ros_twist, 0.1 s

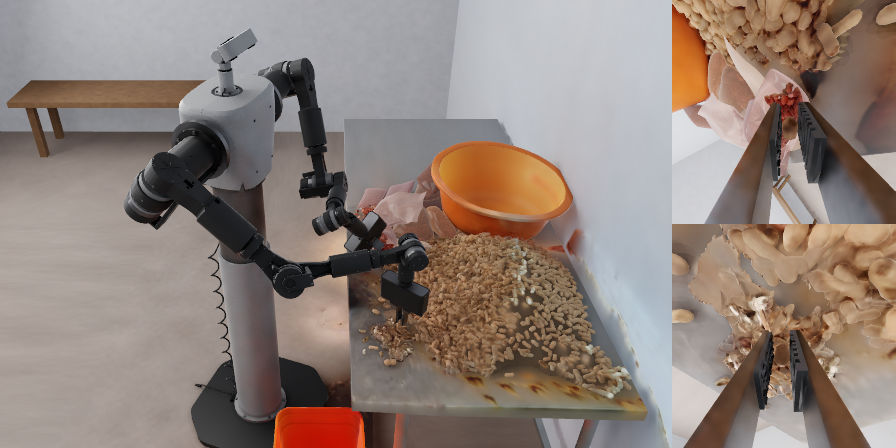R 594 -141 50, -1 1 -100, 94 -34 -1, 13. L 436 130 96, 23 61 -76, -41 -64 -65, 13. Camera 865 -1475 1314, -28 78 -56, 94 34 0

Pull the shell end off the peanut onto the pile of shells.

right_twist: {linear: {x: 0.004, y: 0.002, z: 0.000}, angular: {x: 0.00, y: 0.00, z: 0.00}}
right_gripper: {position: 0.009}
left_twist: {linear: {x: -0.003, y: 0.012, z: -0.018}, angular: {x: 0.02, y: -0.03, z: -0.01}}
left_gripper: {position: 0.010}
